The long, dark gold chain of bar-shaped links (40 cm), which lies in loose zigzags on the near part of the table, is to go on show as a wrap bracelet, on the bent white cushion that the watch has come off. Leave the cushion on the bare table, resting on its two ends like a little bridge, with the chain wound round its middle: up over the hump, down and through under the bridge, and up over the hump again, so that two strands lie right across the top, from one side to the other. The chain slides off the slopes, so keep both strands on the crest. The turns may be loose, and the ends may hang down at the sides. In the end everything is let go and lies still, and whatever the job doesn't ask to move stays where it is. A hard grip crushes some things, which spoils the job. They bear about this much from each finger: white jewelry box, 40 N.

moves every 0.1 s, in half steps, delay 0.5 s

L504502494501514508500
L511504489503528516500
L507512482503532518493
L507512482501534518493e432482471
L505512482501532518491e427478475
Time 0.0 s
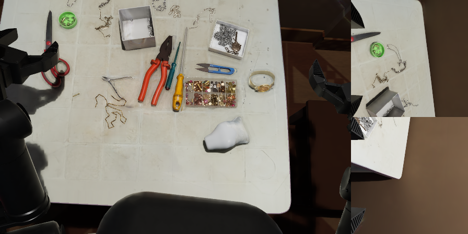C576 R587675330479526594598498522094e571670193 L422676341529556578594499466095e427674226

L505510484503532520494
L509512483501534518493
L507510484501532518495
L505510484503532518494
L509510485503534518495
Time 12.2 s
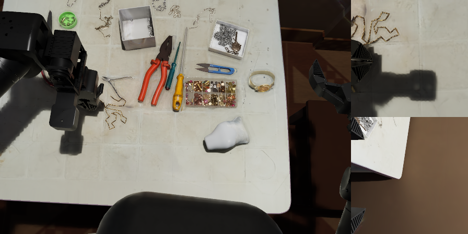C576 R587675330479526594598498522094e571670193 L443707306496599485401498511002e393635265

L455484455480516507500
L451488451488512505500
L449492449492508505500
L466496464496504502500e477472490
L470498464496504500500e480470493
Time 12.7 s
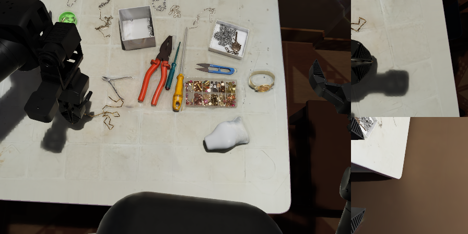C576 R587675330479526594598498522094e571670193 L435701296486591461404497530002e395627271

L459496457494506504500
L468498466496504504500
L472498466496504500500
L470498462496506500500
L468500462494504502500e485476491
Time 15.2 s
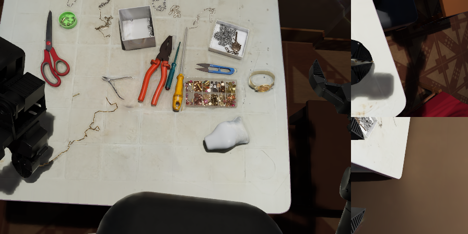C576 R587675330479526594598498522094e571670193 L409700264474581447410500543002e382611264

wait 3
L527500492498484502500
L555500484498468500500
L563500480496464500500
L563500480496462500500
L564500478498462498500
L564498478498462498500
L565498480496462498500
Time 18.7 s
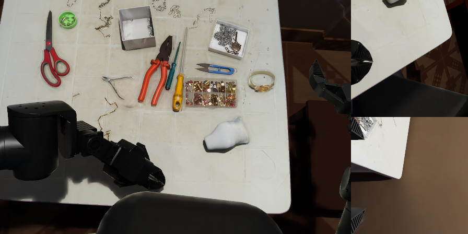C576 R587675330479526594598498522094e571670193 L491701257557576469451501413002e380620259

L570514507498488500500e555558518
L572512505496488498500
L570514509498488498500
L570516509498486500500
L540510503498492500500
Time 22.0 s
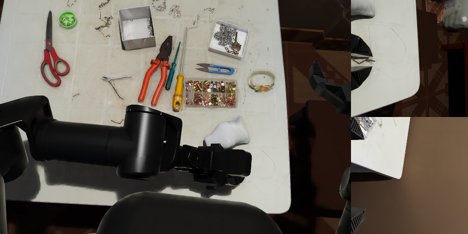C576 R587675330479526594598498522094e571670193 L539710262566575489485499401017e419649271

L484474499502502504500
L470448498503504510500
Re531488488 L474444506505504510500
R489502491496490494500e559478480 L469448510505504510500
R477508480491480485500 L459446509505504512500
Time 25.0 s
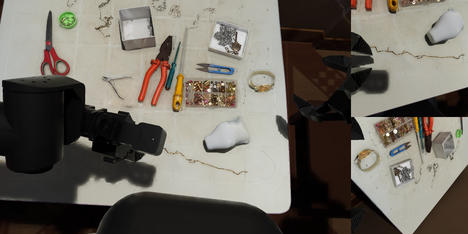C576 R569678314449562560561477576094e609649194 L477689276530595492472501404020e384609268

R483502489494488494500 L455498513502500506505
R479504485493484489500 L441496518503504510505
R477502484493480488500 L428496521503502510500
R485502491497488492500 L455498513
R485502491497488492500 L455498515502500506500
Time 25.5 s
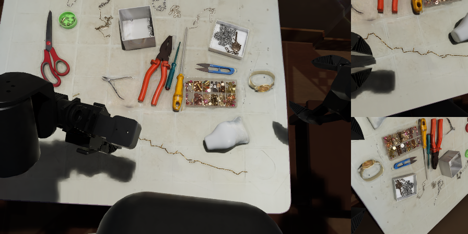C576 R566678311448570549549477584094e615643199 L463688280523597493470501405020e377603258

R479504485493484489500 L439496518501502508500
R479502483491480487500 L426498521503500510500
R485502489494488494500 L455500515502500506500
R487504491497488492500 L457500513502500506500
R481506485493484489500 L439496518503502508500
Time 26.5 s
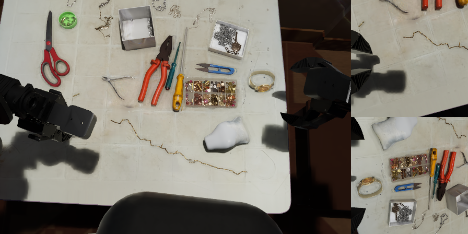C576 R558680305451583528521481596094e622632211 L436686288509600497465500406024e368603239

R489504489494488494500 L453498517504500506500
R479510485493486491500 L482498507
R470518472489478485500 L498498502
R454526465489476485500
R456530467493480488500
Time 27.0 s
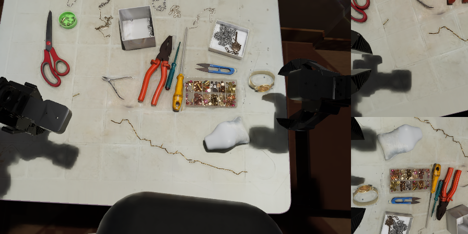C576 R555680302457589516506485599094e623629219 L421685292501600498463499407024e366604231

R462530467493484491500
R479518481494492496500
R485516485496492498500
R485518485496492496500
R483520483494492496500
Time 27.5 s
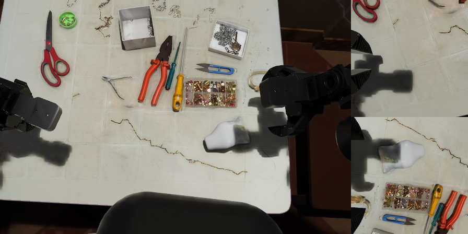C576 R548684296466594503488492599094e620632228 L417685293499600499463499407024e366605228

R487516485496494498500
R491514489498496498500e501488512
R493512489496496498500e503486514
R495510490496496496500
R495512490496496498500
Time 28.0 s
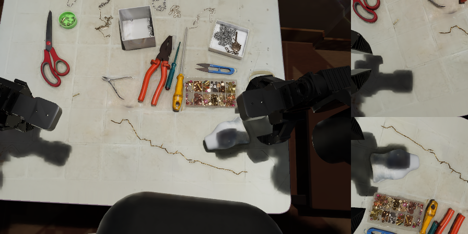C576 R543689292471596497479497598094e617635232 L417685294499600499463499407024e366605228

R493512489498496498500
R496510494
R496506494
R500504496e506488502
R500504496e506488502
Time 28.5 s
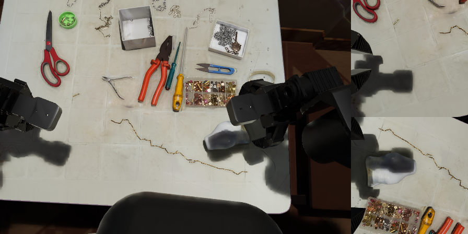C576 R540691290474596494474499597094e616635236 L417685294499600499463499407024e366605228

R504504496
R502504496
R502502496
hold
hold
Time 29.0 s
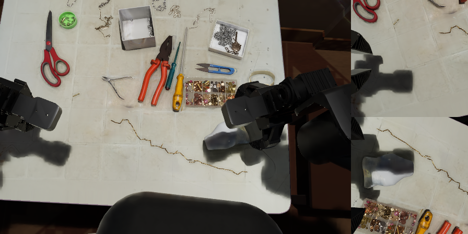C576 R539692289475597493473500596094e615635237 L417685294499600499463499407024e366605228

hold
hold
hold
hold
R494524498
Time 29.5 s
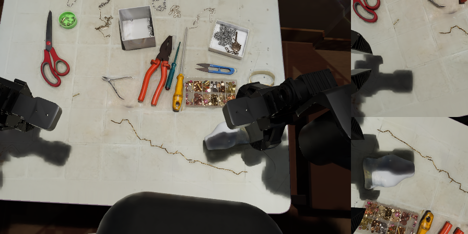C576 R539692289475597493473500596094e616634237 L417685294499600499463499407024e366605228

R490548495500498500500
R489558489498498500495
R491548491498498500495
R492538493
R496522496
R496520496
R494520498
R494520496
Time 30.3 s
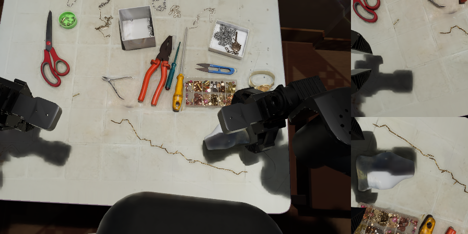C576 R538700288476597493472500596093e615637236 L417685294499600499463499407024e366605228

R496518496
R496518496
R496516496
R496516498
R496512498
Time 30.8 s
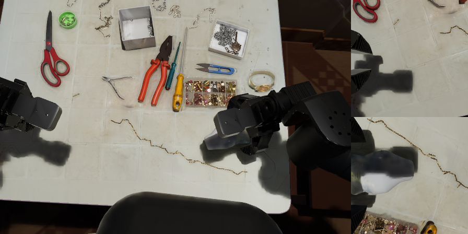C576 R537706288476597493472500596089e613639236 L417685294499600499463499407024e366605228

R496506498498500500494
R498502500498500500494
R500502500500500500488
R500502500500500500488
R498500500500500500488
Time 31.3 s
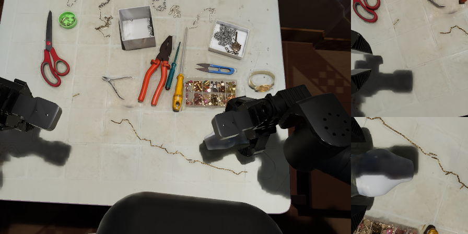C576 R536710287476597493472500596089e613640235 L417685294499600499463499407024e366605228

R500500500500500500488
R500500500500500500488
R500500500500500500488
R500500500500500500488
R500500500500500500488
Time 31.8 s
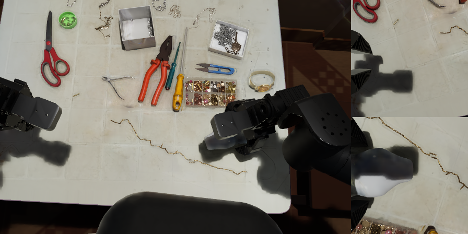C576 R536710287476597492472501596076e612641235 L417685294499600499463499407024e366605228

R500500500500500500488
R500500500500500500488
R500500498500500500488
R500500498500500500494
R500500500500500500494
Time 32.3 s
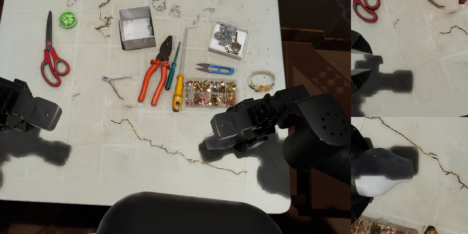C576 R536710287476597492472501596058e612641235 L417685294499600499463499407024e366605228

R500500500500500500494
R500500500500500500504
hold
hold
R500470500500494500500
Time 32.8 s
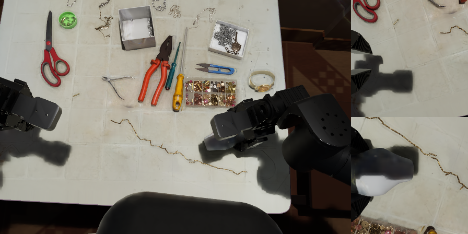C576 R536710287476597492472501596055e612640236 L417685294499600499463499407024e366605228

R498440500500488500500
R484440503502480502500
R468458500502474502500
R456478495502466500500
R452490493502462500500
R450498491500464500500
R449500491500464500500
R445500490500462500500e466494554
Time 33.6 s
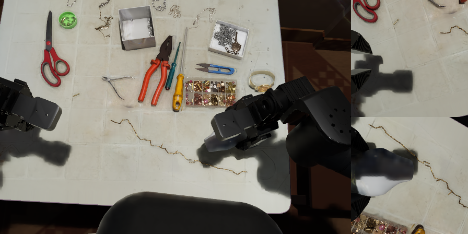C576 R534701286476596489461501592055e612638238 L417685294499600499463499407024e366605228

R447500490502462500500e464488556
R450500493502462498500
R449500491500462500500
R452506493500468500500
R462510494500474500500e465484542
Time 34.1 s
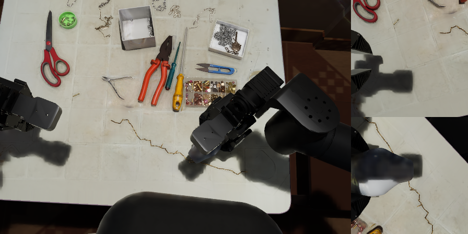C576 R521699283481596481433501574055e605641248 L417685294499600499463499407024e366605228

R474508496500482500500e478476537
R484510501502490498500
R484514499502494498500
R484514497500494500500
R488512499e489488515
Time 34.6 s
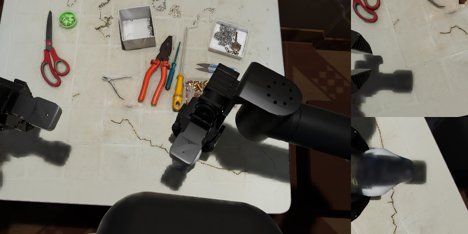C576 R508700280487596477413500549055e595640259 L417685294499600499463499407024e366605228

R490512499500496500500e491484517
R492510499
R490510497500496500500
R492508499
R496504502
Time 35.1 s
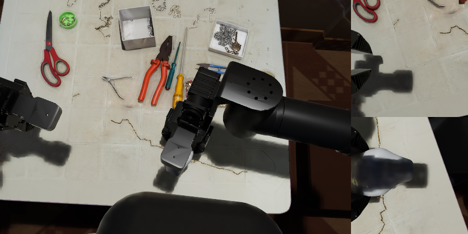C576 R503703280489596476409500542055e591638264 L417685294499600499463499407024e366605228

Re497490508
Re497490508
hold
hold
hold
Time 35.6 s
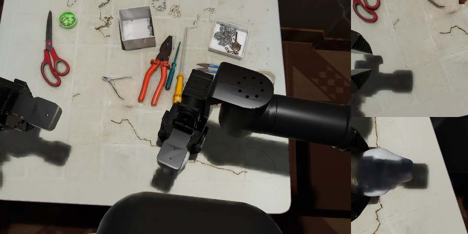C576 R501705279490596476408501540055e589637266 L417685294499600499463499407024e366605228

R498510500
R498518500
R500524498
R500526498
R500516498500500498528
R502506498500500498528
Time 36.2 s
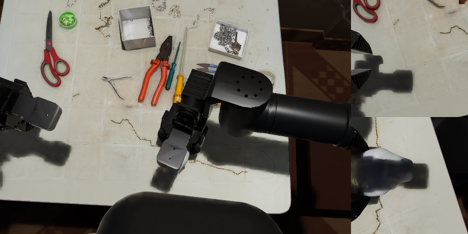C576 R501706280490596476408500539055e589636267 L417685294499600499463499407024e366605228

R502502498500500500522
R502502498500500500509
hold
hold
hold
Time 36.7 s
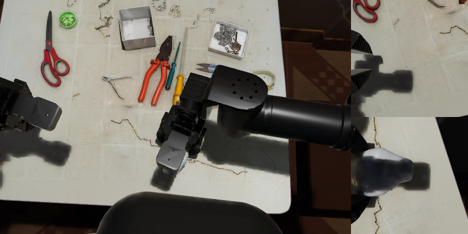C576 R501710280490597476408501539067e588637267 L417685294499600499463499407024e366605228

hold
R502462504
R503422508
R509410511502504500500
R520420503504508500500e530454508
R531450492506520496494e538462496
R537474488509530493494
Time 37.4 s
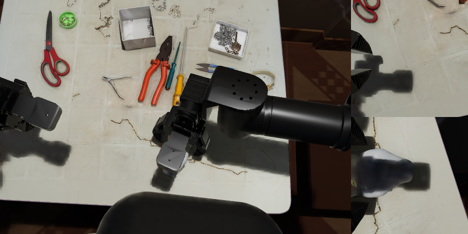C576 R501709279491597475408501539083e588636267 L417685294499600499463499407024e366605228

R544492475505534492488
R548498471505534492488
R550500469505534492488
R550500469505534492488e534482478
R550500469505536492488e529480484
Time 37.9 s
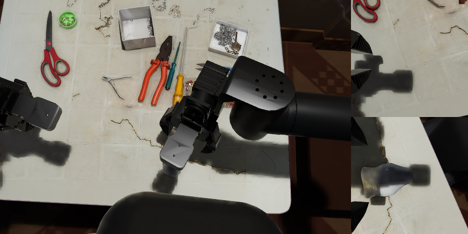C576 R507692279490597480414502550080e595629267 L417685294499600499463499407024e366605228

R550498471507536492488
R548500471507534492488
R548502471505534492489
R546510473505534492488
R542516475505534492489
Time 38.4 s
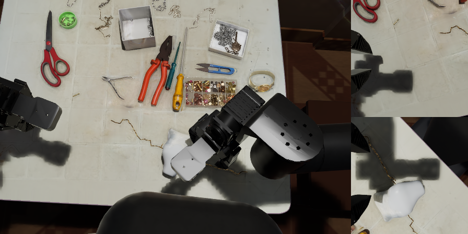C576 R519692273492599488436504576063e604627260 L417685294499600499463499407024e366605228

R538530476502524494488
R531536480502514496489
R531536482500512496493
R519524485498508496500
R513520491498506498492
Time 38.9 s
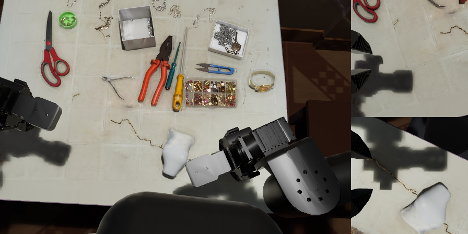C576 R532693267496600496465502594044e607626257 L417685294499600499463499407024e366605228

R511524493500506498494
R510522495500506498495
R509520493
R508516497500504500500
R508514497500506500500
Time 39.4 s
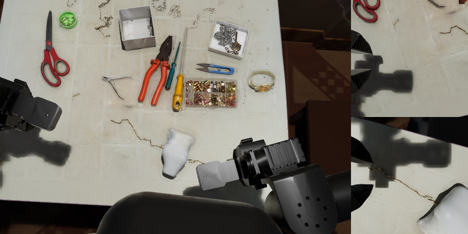C576 R539700264499600499477501597032e609630252 L417685294499600499463499407024e366605228

R506512496
R506512498500504498500
R506510498
R502506496
hold
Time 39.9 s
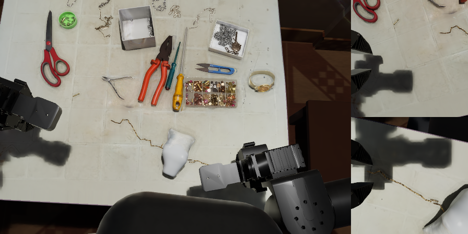C576 R541704263499600499481500598026e610634248 L417685294499600499463499407024e366605228

hold
hold
R502514500500498500494
R502524500500494500494
R504524498500496500489
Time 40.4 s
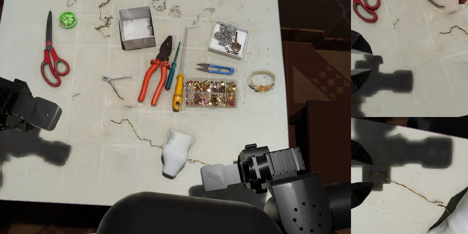C576 R542706262500600500483500599026e610635246 L417685294499600499463499407024e366605228

R502520498500496500492
R502512498500498500494
R502508500e501512480
R500512502e501516478
R502512498
R502510500
R500512502
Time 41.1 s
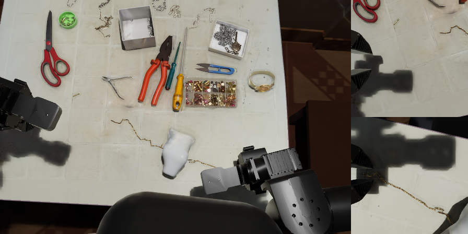C576 R542711262500600500479500598016e612637242 L417685294499600499463499407024e366605228

R500510502
R500506500
R502506498
R502506498
R502506498
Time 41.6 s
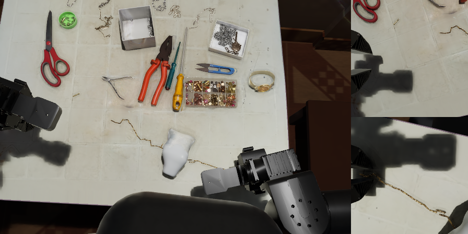C576 R542714262500600500479500598014e612639239 L417685294499600499463499407024e366605228

R502506498
R502506498
R502506498
R502506498
R502506498
R502506498
R502506498
R502506498
R502506498
R502504498
R502502498
R502502498498500500495
R502504498498500500495
R502504500500500498495
R502504500500500498495
R502504500500500500495
R502504500500500500495
R502504498500500498495
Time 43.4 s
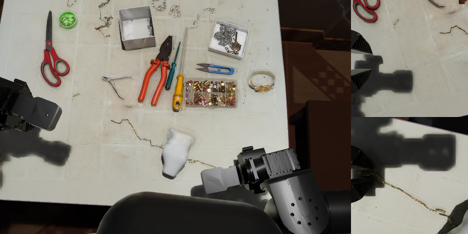C576 R542714262499600500479500598012e612639239 L417685294499600499463499407024e366605228

R502504498
R502504498
R502504498
R502504498
R502504498498500500509
